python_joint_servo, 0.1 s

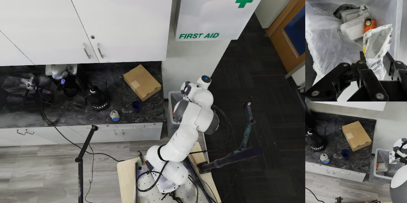R joints -53 32 13 -113 -1 146 -23, 481 -396 100, 8 5 -100, 32 94 7, 34. Camera -60 96 1356, 43 -11 -90, -25 -97 0
arm.servo_j([-0.931, 0.557, 0.226, -1.966, -0.023, 2.543, -0.394])
arm.gripper.move(0.034)

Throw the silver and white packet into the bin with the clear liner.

arm.servo_j([-0.936, 0.555, 0.229, -1.967, -0.011, 2.538, -0.400])
arm.gripper.move(0.000)
